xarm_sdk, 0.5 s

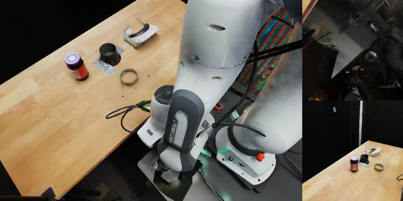R 177 213 3, -10 10 -99, -71 -71 0, 30. Camera 61 362 770, 34 -29 -89, -65 -76 0
arm.set_servo_cartesian([177.4, 212.9, 3.5, -179.7, 8.0, -44.9])
arm.set_gripper_position(293)

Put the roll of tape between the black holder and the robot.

arm.set_servo_cartesian([178.5, 212.6, 2.7, -179.7, 7.9, -44.9])
arm.set_gripper_position(292)
